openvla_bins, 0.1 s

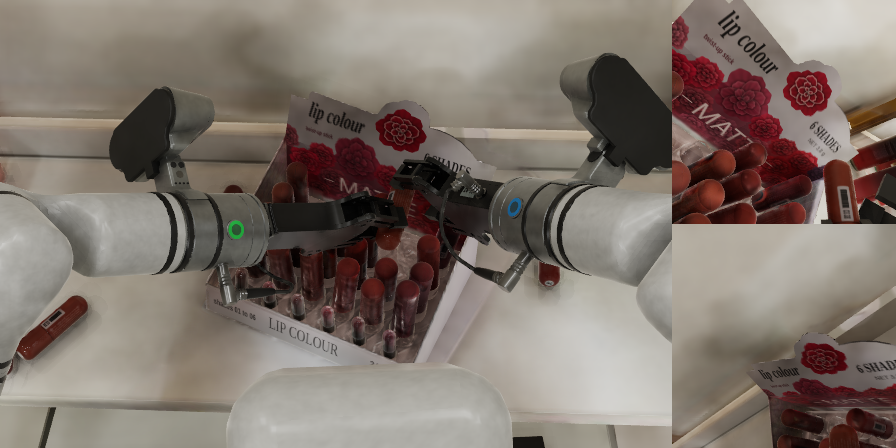R 74 -25 782, -42 -13 90, 71 58 41, 41. L 41 -1 787, 75 -2 66, 61 -35 -71, 21. Camera 722, 0 -64 -77

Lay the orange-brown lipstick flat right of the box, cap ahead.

126 127 131 128 128 128 172 128 128 128 128 128 128 41
